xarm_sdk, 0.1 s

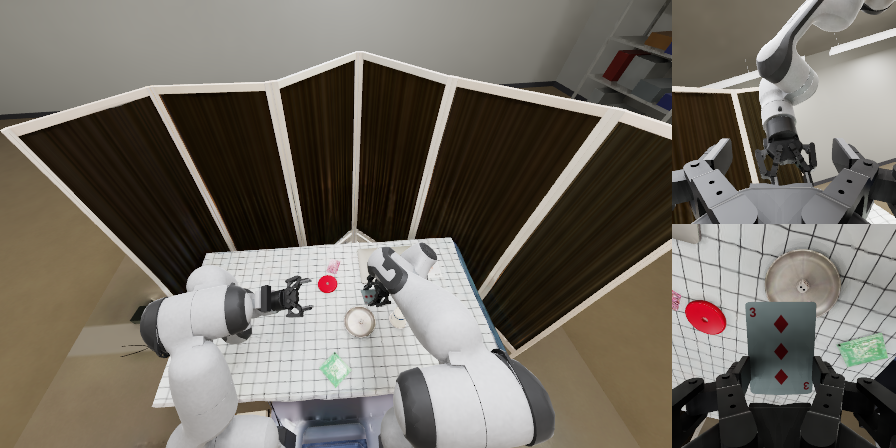R 450 -134 224, 1 49 -87, -95 -26 -16, 51. L 420 83 299, -1 -91 42, -95 -12 -28, 85. Camera -40 -45 1158, 68 3 -73, 2 -100 -3
right.set_servo_cartesian([450.4, -134.1, 224.2, -169.9, 27.6, -70.1])
right.set_gripper_position(515)
left.set_servo_cartesian([420.3, 82.8, 299.2, -33.2, -59.8, 126.8])
left.set_gripper_position(850)

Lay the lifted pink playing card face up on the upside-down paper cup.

right.set_servo_cartesian([458.5, -159.4, 200.5, -173.0, 21.2, -71.4])
right.set_gripper_position(413)
left.set_servo_cartesian([420.5, 82.9, 299.1, -33.1, -59.8, 126.8])
